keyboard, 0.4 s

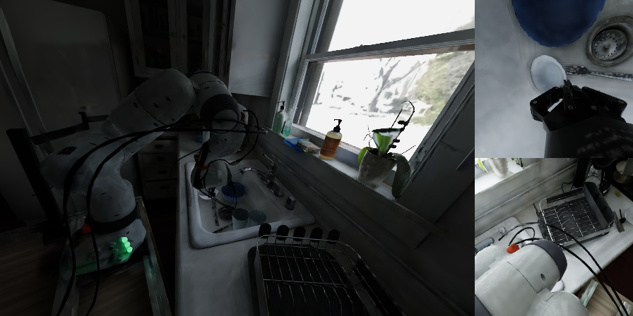R -90 647 778, -8 97 23, 34 25 -91, 3. Camera 528, 5 43 90, 99 -12 0

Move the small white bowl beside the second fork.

> d3 f18 s9 z13
